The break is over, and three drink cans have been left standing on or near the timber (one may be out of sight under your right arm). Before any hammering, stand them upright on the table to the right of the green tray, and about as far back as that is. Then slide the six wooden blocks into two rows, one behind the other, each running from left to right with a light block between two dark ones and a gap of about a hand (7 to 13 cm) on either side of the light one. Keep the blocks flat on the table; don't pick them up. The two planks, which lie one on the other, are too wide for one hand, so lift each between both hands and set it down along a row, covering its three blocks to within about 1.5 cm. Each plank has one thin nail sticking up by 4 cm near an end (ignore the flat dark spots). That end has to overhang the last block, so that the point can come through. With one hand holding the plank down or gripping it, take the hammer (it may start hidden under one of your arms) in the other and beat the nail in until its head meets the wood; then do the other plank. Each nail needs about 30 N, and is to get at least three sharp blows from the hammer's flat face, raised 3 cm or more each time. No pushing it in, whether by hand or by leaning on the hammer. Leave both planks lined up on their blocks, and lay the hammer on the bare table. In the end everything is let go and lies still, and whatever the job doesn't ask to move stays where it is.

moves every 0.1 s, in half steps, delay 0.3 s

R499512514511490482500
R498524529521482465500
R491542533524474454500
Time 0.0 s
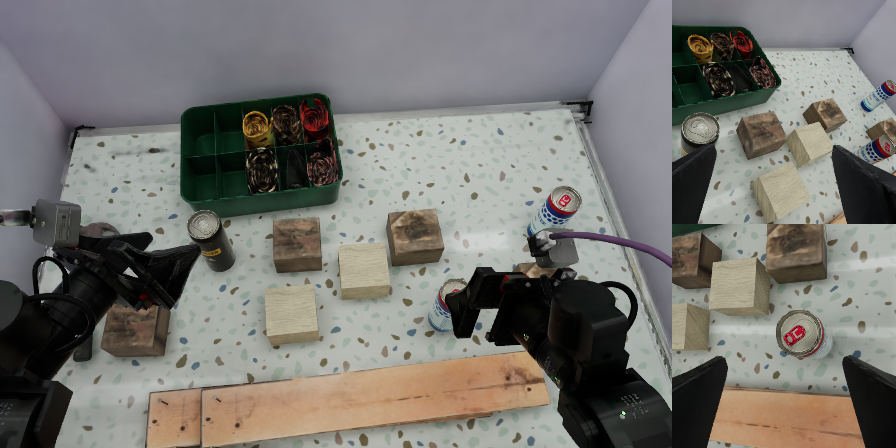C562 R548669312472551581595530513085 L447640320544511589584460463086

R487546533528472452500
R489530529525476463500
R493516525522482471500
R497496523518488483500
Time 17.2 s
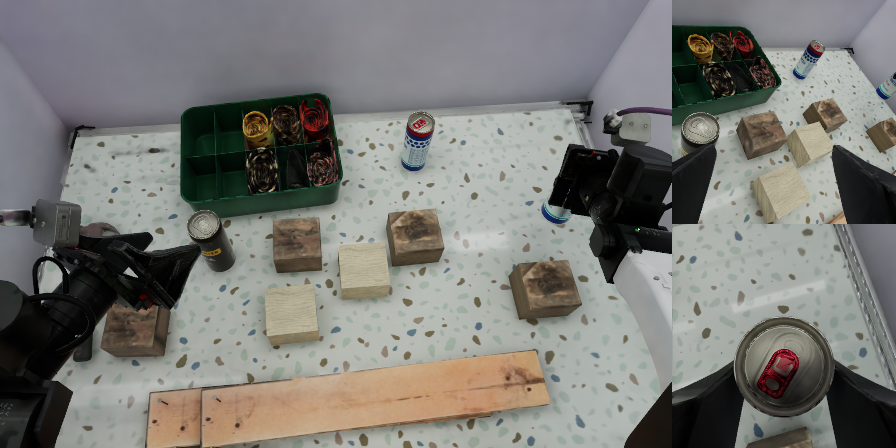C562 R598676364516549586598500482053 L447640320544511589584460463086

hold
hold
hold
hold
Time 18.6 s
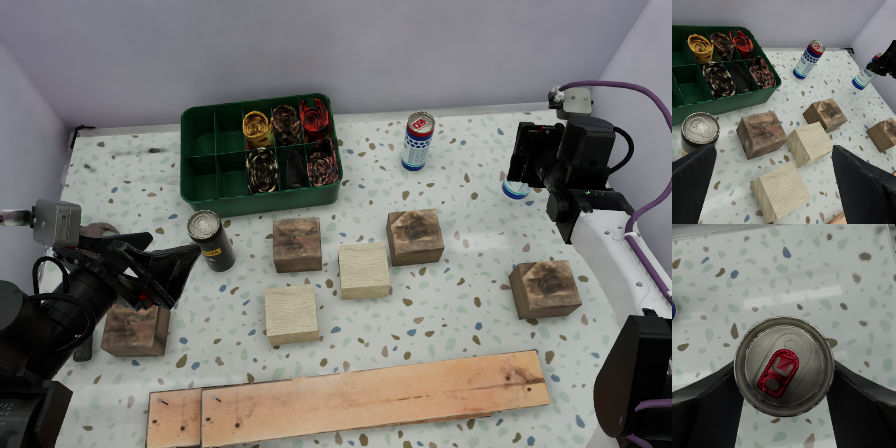C562 R583682383505550587600500494053 L447640320544511589584460463086

R438522577506488499490
R466546533500494500490
R486560508497496499490
R495552496496498498490
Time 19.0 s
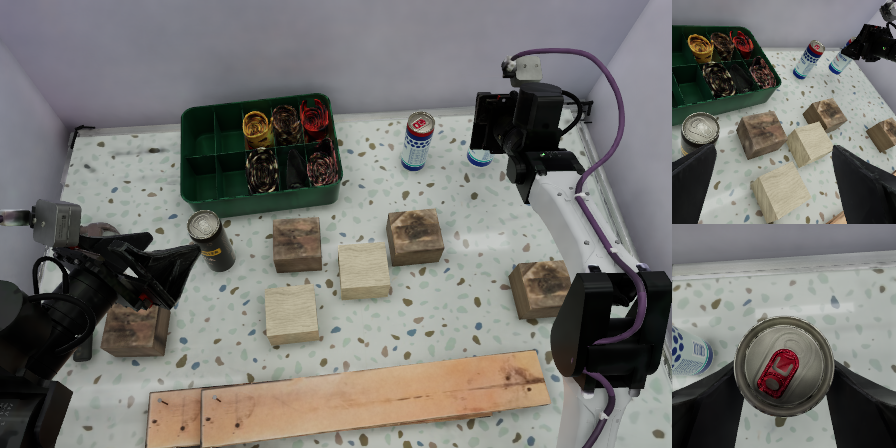C562 R569686402497547588600500503053 L447640320544511589584460463086

R497546495
R497532495497498499490
R497524495
R497518495
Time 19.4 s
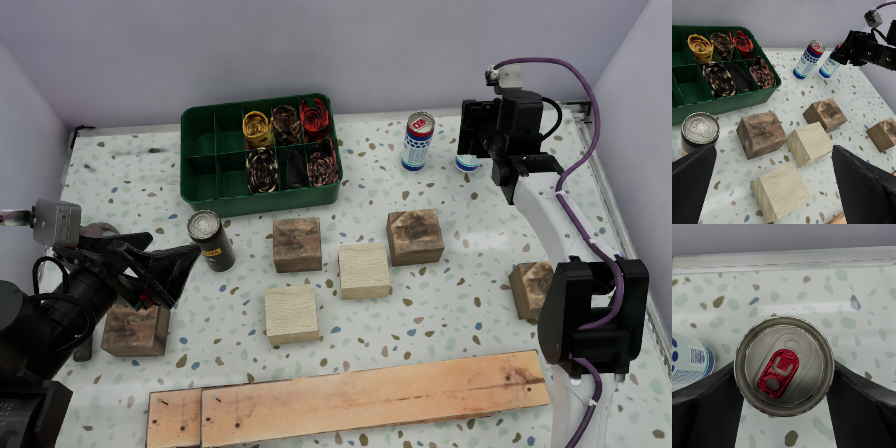C562 R567694404496548587600500504053 L447640320544511589584460463086

R497520495
R497518495497498499524
R497518495496498498524
R496518493495498499521
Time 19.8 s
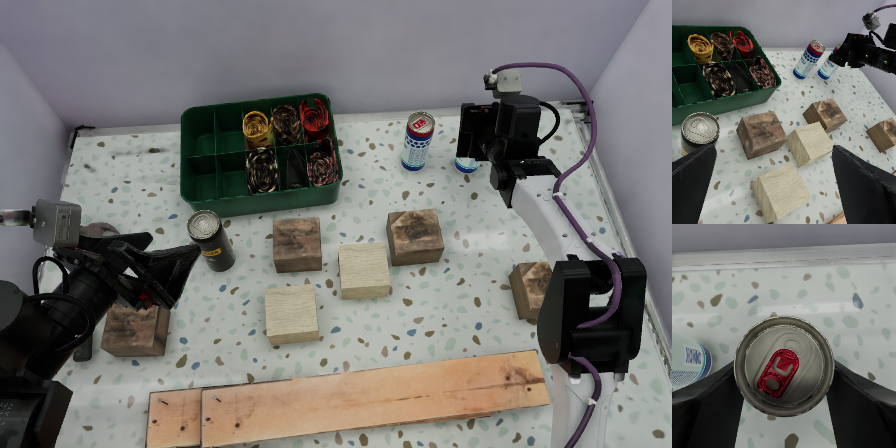C562 R567696404496548588600500504053 L447640320544511589584460463086

R497526488492498498500
R498528485490498499500
R496528486490498499500
R497522488492498498500
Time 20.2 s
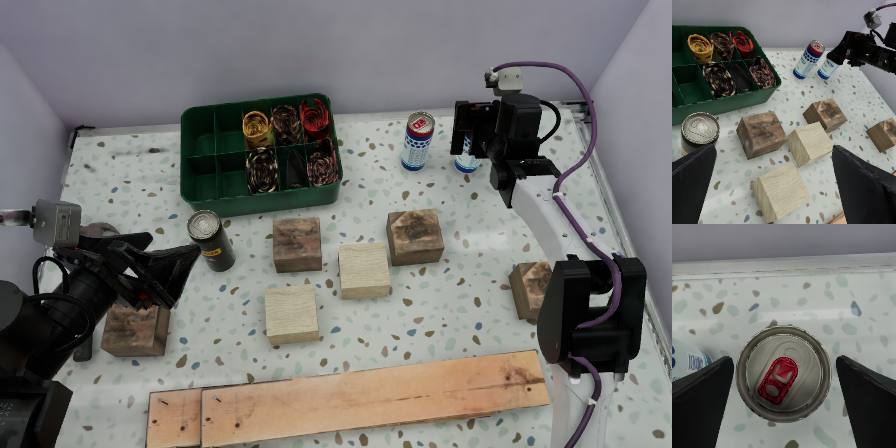C562 R567694405496545589600500504076 L447640320544511589584460463086

R498514492493500500500
R498514492493500500500
R499512494
R498506497
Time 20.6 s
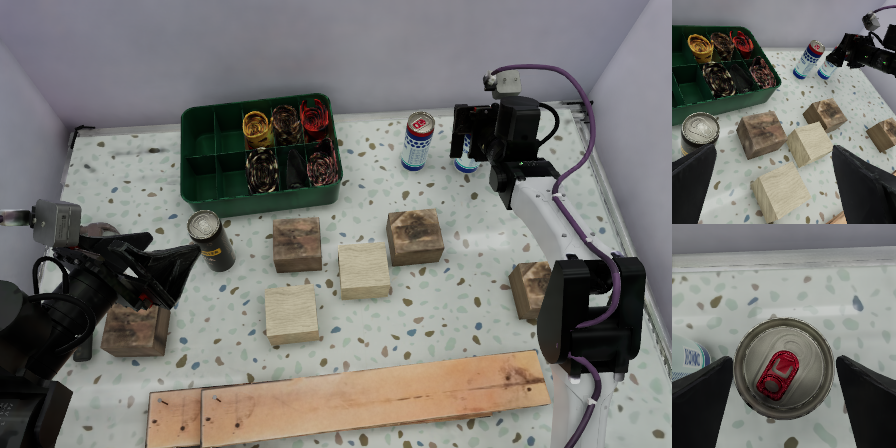C562 R567696404496547588600500505076 L447640320544511589584460463086

hold
hold
R498498504
R498498504
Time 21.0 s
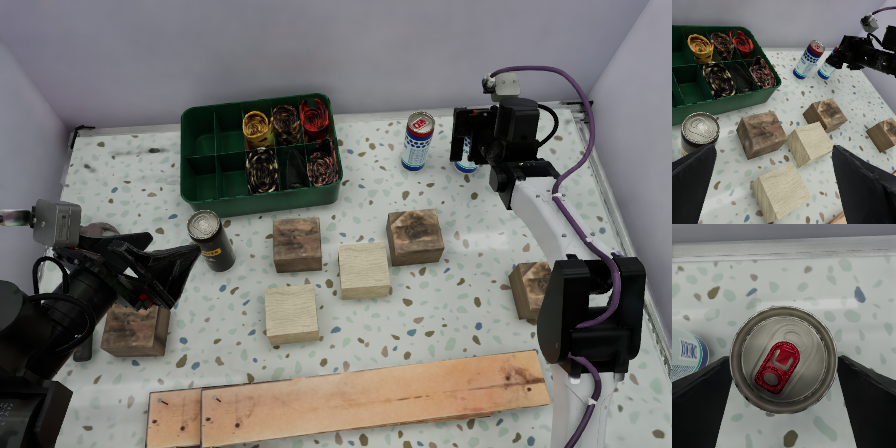C562 R567698403496550587600500505076 L447640320544511589584460463086

R498496504
R500494504
R500492504
R502492503
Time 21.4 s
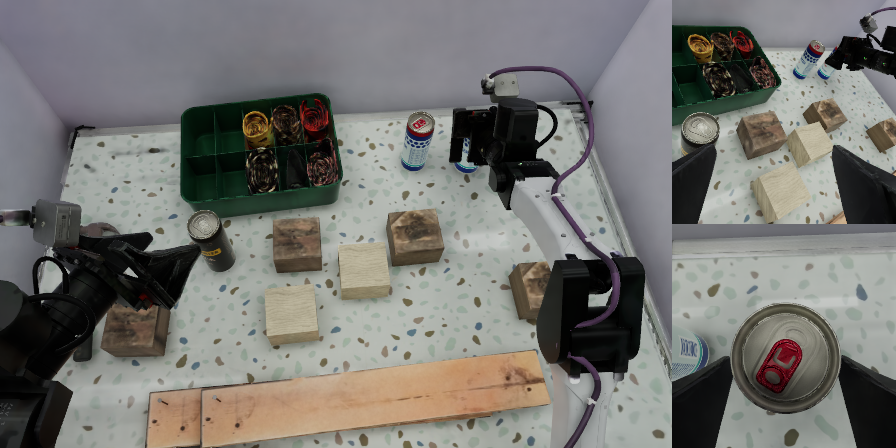C562 R567698403496550586600500505076 L447640320544511589584460463086

R502492503
R503472473498500501500 L487546485489512525500
R505450444493500500500 L472594468479526547500
R493406428493498500500 L445622460474532563495
R484350424498496501500 L430626455475536568495
R454316441508492502500 L427622450477540564493
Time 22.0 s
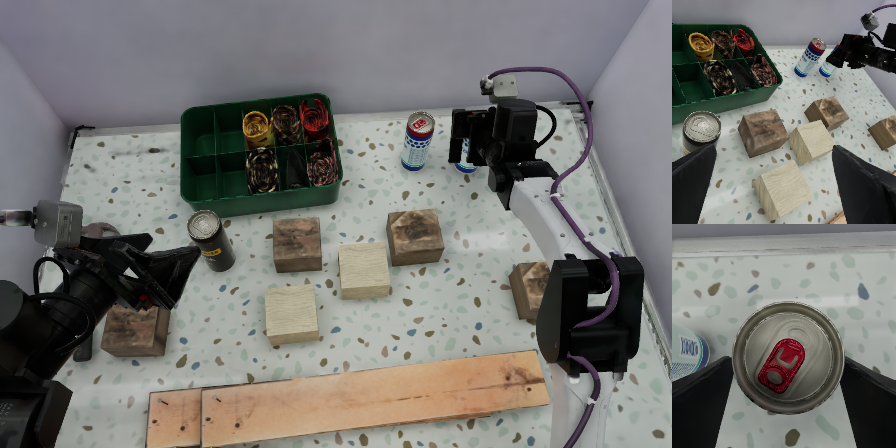C562 R566699402496551586600500505076 L446642320544514588585463463086

R428326447513486502500 L428618447479546560500
R393370446513480502500 L430616446483550554495
R369410442511476503500 L429614449486552547500
R357446432505474501500 L431604452491552540495
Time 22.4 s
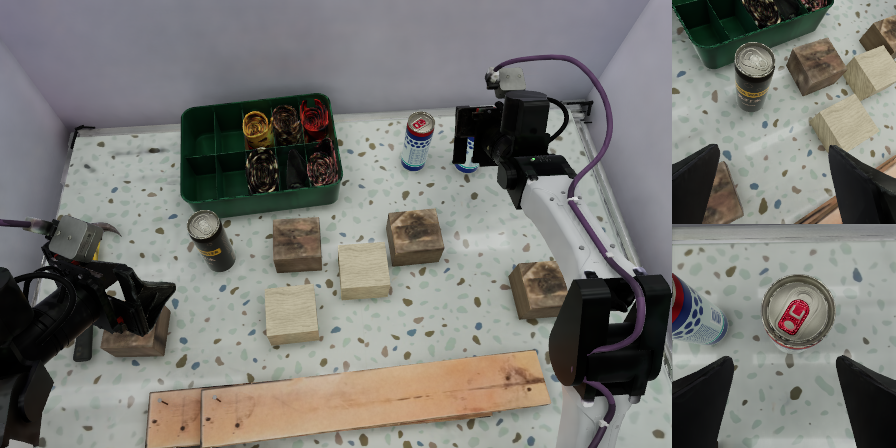C562 R563685394494553584600500507076 L432662316543542580590483460080

R355466425503474501500 L431600457494554534500
R357476424503474501500 L436594461492550523495
R361480423501474502500 L441590465492544514500
R361478428503476501505 L460568470494536506500
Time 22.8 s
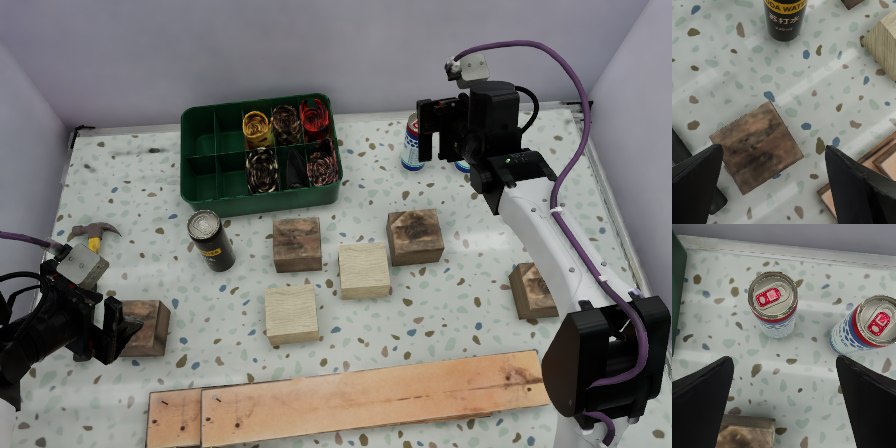C562 R541674387481550585598500522076 L417681310542561567585499448074

R363472434504476502505 L474548478497528499500
R363472431504476502500 L494516490503520498500
R363474431501476502500 L504498495507514496500
R365474435501476502500 L511486498506510494500
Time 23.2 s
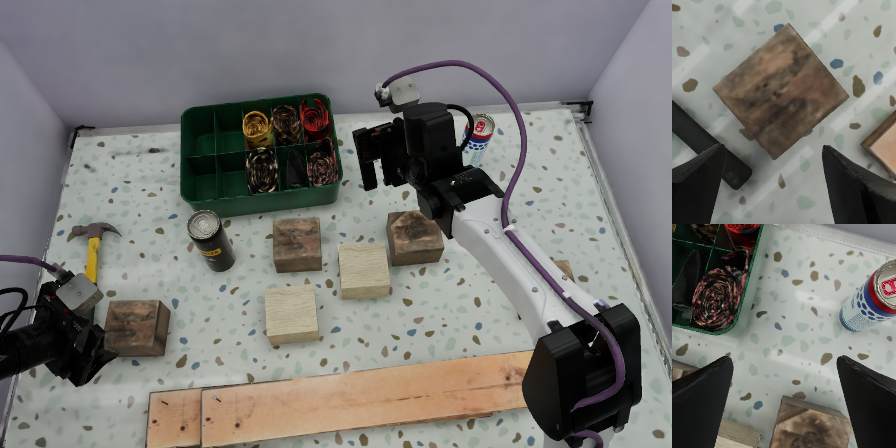C562 R516676376467552579592500539078 L405698305545571554577500436071

R363478438501476502500 L512484497505506493500
R363496438497476499500 L514484496504504491500
R365518435494476497500 L514486496504504491500
R367524434493476495500 L513486499504502491500
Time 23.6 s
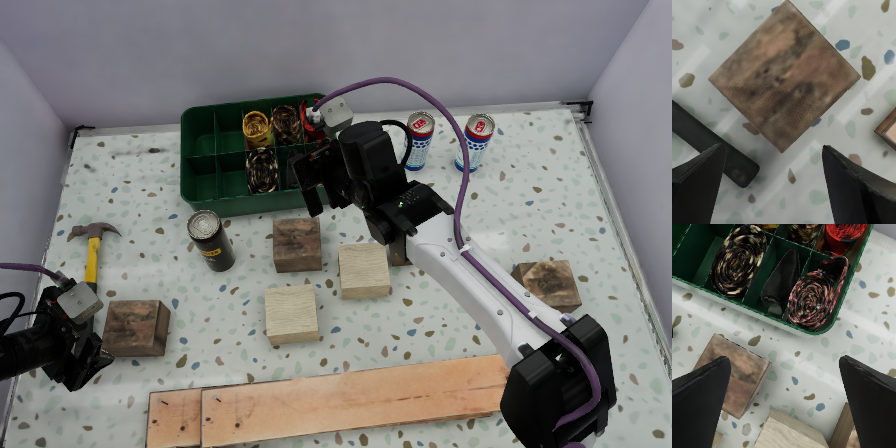C562 R491672364453551572584500555080 L403700304546572551573502431071

R368520435494476494500 L512488500503502494500
R371506448499478498505 L508492502
R375498459504480502505 L504494500
R410512469501486502500
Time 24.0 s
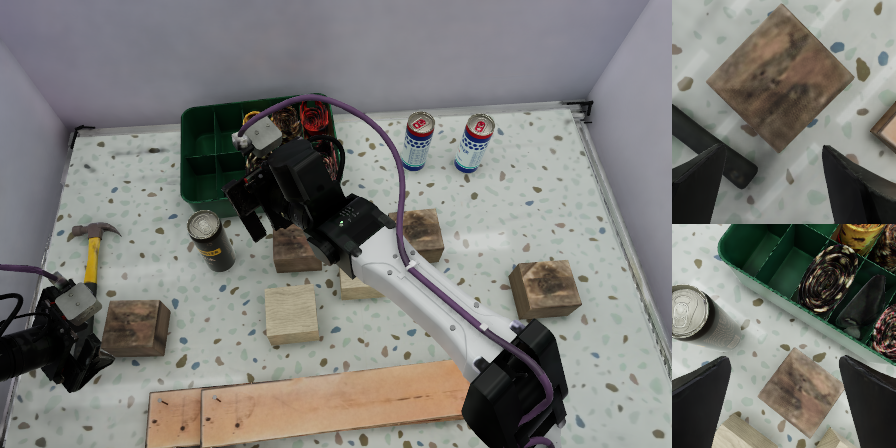C562 R466673354442551563574500568080 L404699304549571551572501430071

R442530476500490500500
R481530488
R499518498
R505508504
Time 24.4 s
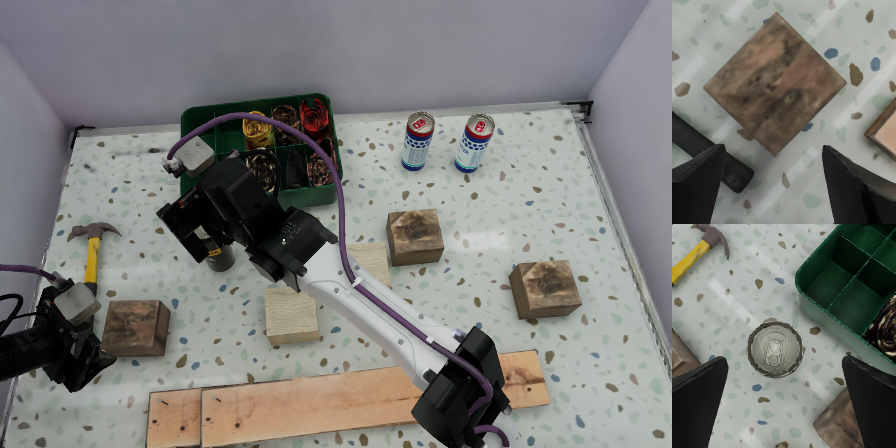C562 R445673347433548557565500576084 L405699304550569551571500430071

R505508504
R505508504
R505508504
R505508504
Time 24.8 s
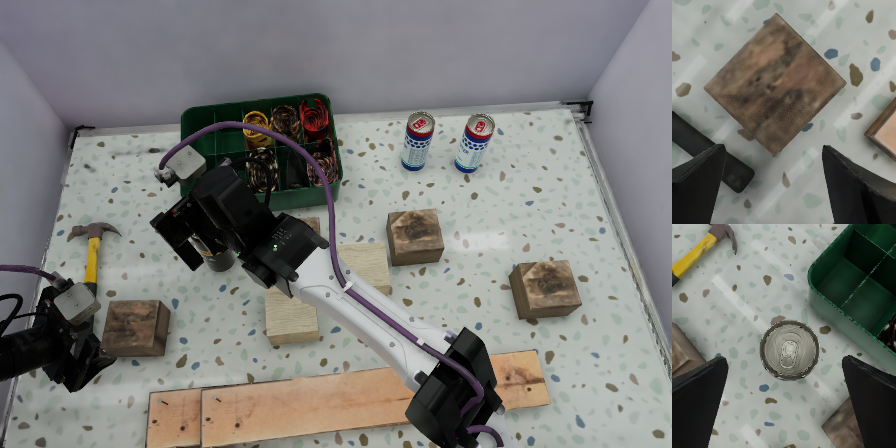C562 R444675345433549556564500577084 L405698304550569552571500430071

R505504504
R503498505
R500492504
R499492503
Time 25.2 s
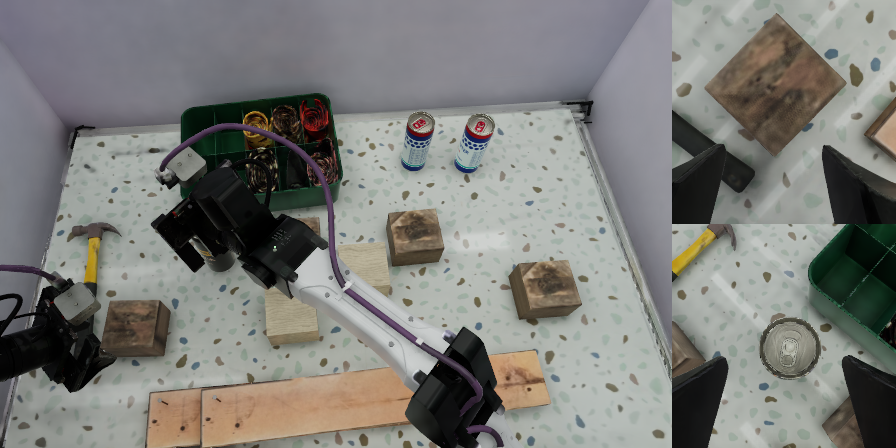C562 R444676345433550556564500577084 L405698304550569552571501430071

R501494502
R501494502
R500496500
R500496500
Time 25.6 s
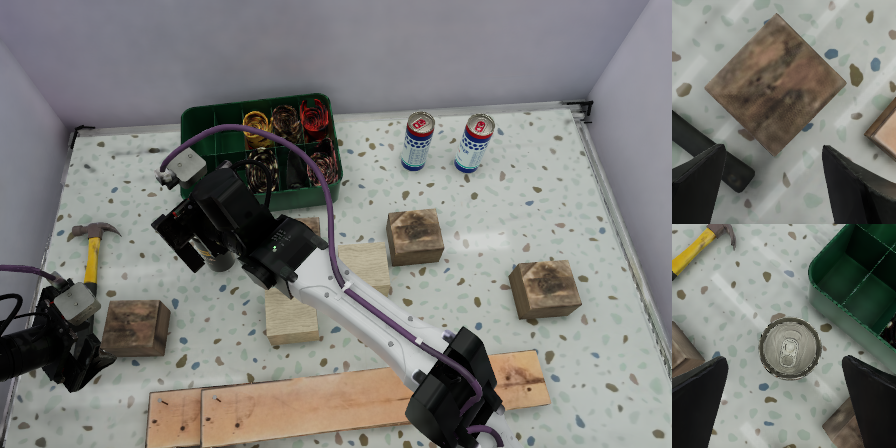C562 R444676345433550556564500577084 L405698304550569552571501430071

R502496499
R502496499
hold
R500496500
R500494500
R500494500
R494522506
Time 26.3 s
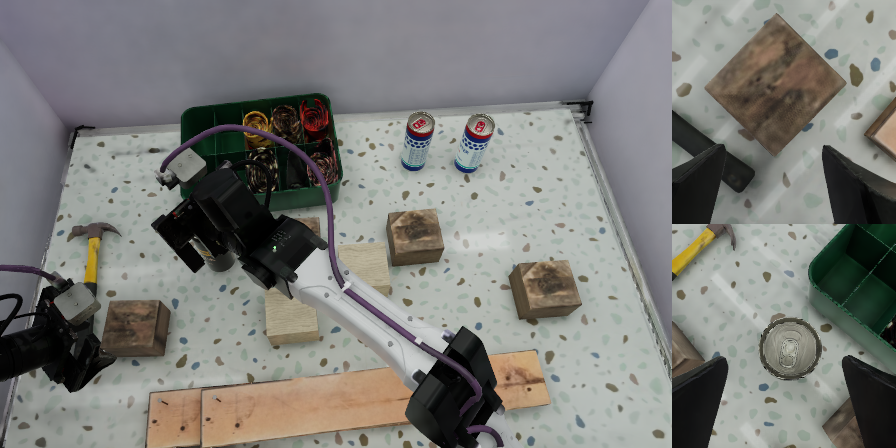C562 R444677345433550556564500577084 L405698304550569552571501430071

R488550511500502500500
R479588519
R473616525
R475626524
R485628518495500496500
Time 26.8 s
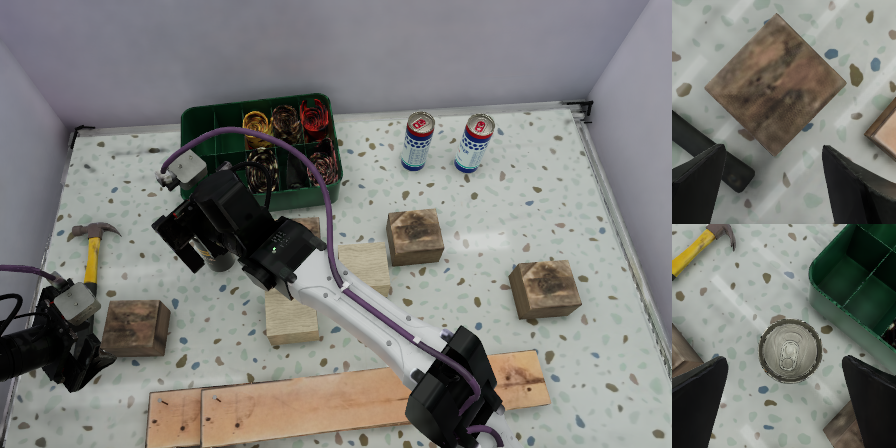C562 R443678346433549556564500577084 L405698304550569552571501430071

R492586509
R493542508
R492514507502500503460
R496512505501502502460
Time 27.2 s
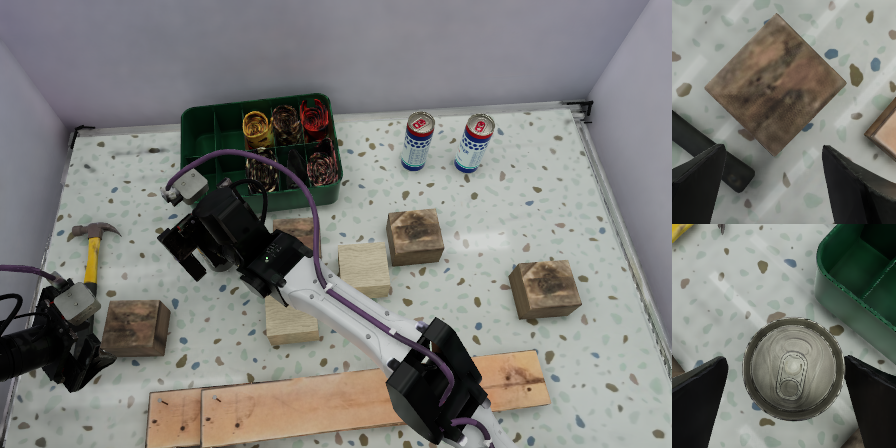C562 R440694348434551555564500577084 L405698304550569552571501430071

R499518503500502500462
R498520501497500499479
R500520500497500499479
R500520500497500499479
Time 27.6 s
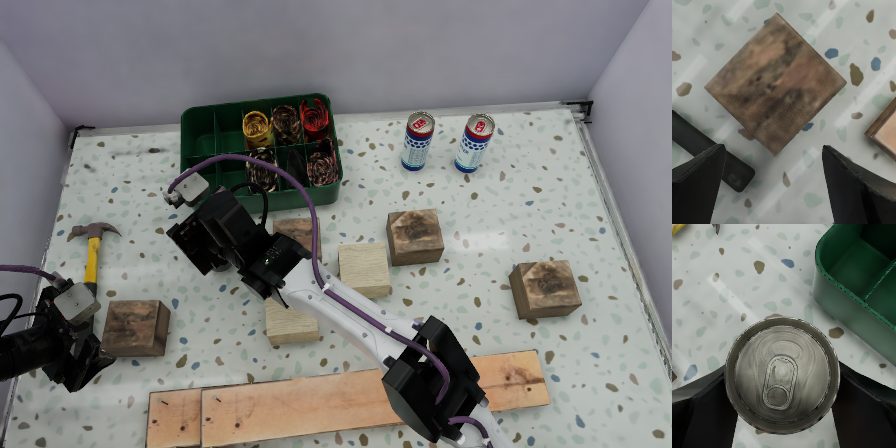C562 R440695349433549556564499577056 L405698304550569552571501430071

R505492493
R512466489
R521432481
R531398473
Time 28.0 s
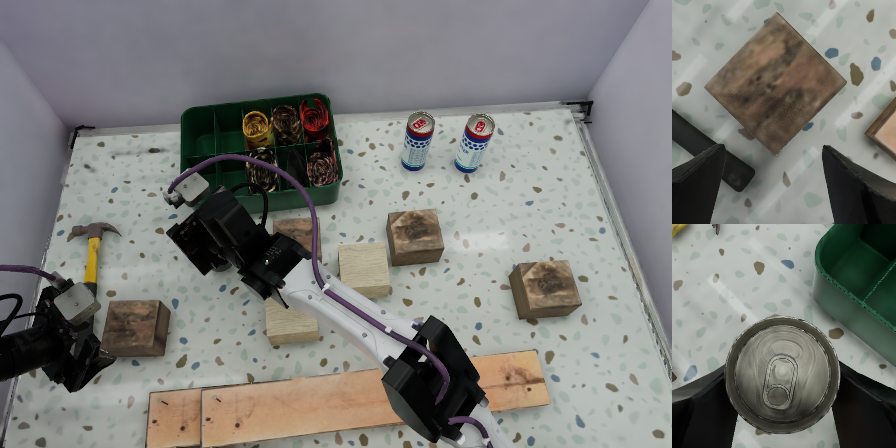C562 R440695349433548557564499576057 L405698304550570552571501430071

R535382468
R535366468
R525366479
R514366488509500511490
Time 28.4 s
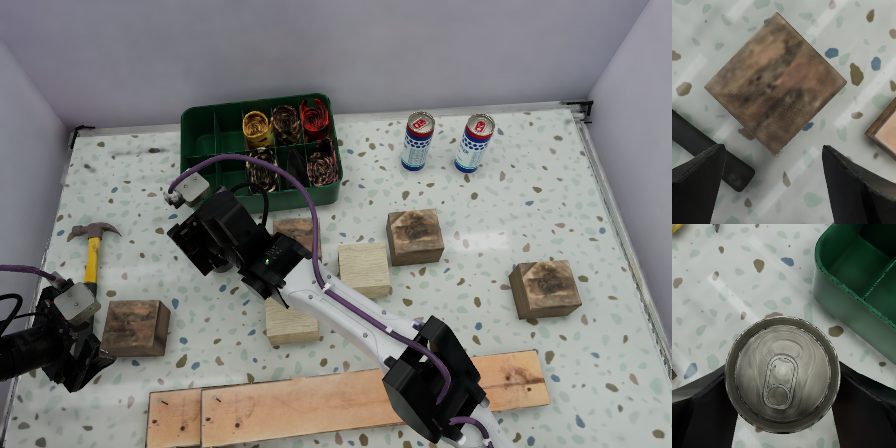C562 R441695349434551556564499576057 L405698304550570552571501430071

R504366495511500515490
R502366499513500515490
R500364500514500517490
R498364501515500519490
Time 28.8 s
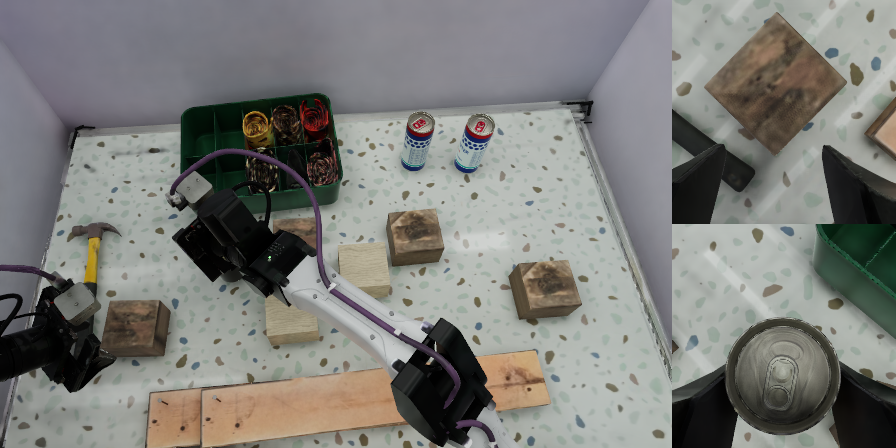C562 R445695345438558553564499577057 L405698304550570552571501430071

R498366504515500519490
R494372506516502521490
R492394507515500519490
R493434504510500513490
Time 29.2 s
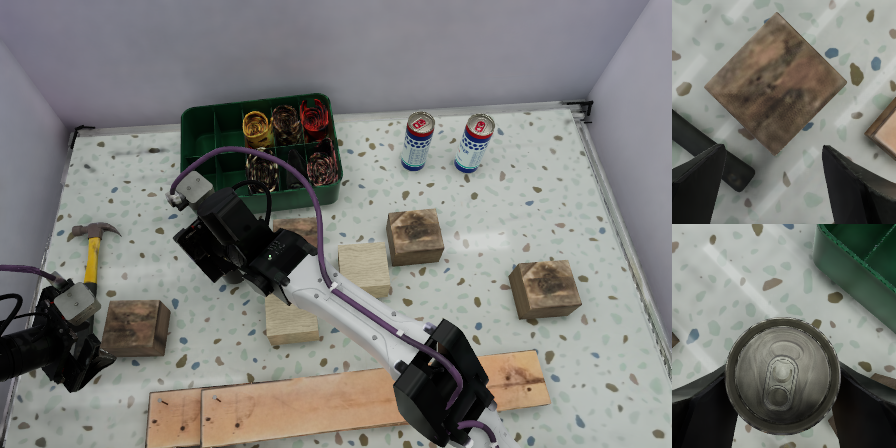C562 R446693344439559552564499577056 L405698304550570552571501430071

R494482506504502507490
R492518507
R495540503
R498540504495500496490
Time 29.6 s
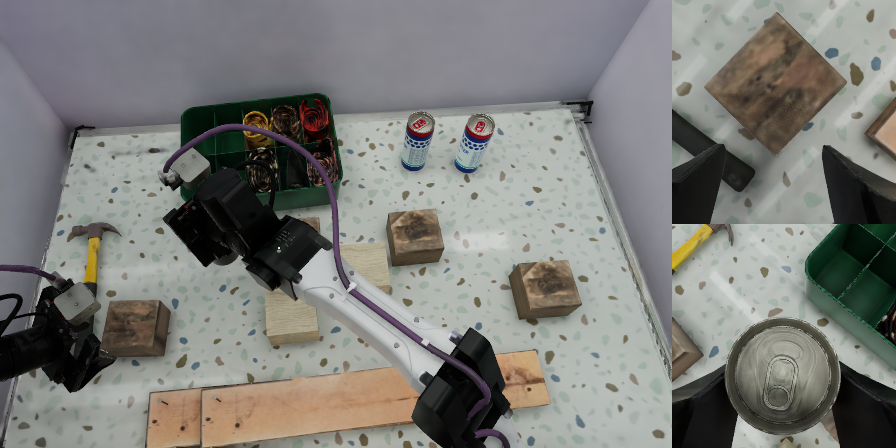C562 R446674345434549556564499577056 L405698304550570552571501430071

R498540504497500495490
R498540504497500495490
R498540501497500495490
R498540501496500493490
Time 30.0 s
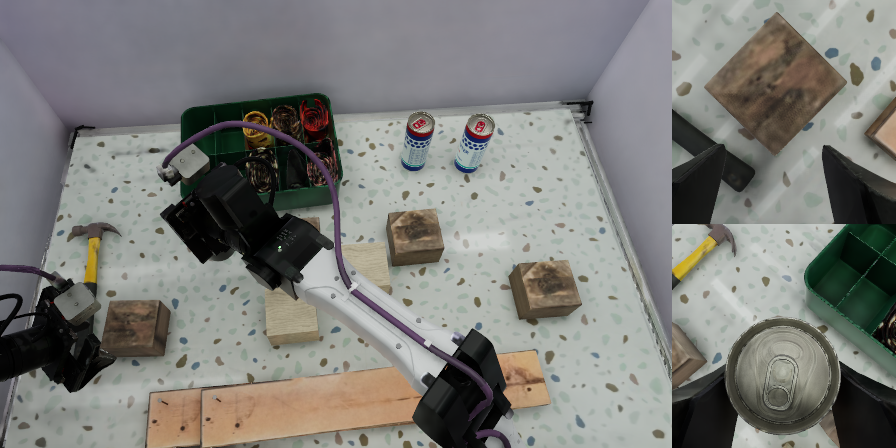C562 R445673345433548557565500576056 L405698304550570552571501430071

R500536500494500494490
R502524499497500495490
R503506498
R503488498
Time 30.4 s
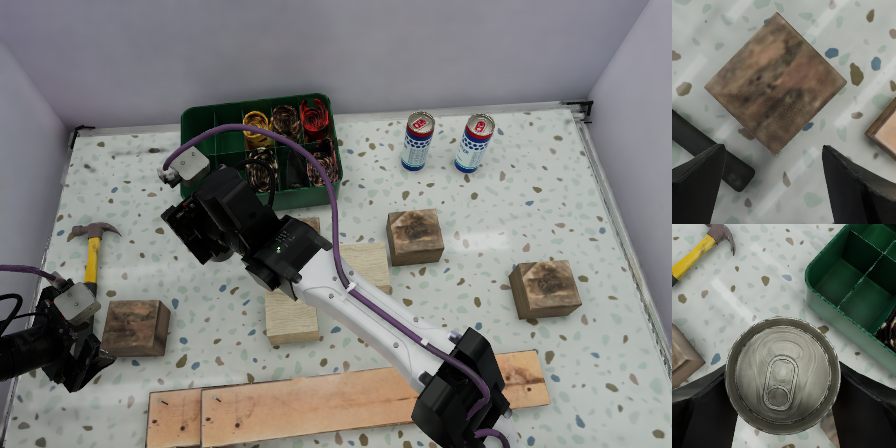C562 R445676345433548557565500576056 L405698304550570552571501430071

R503484498
R503486498
R503486498
R503486498
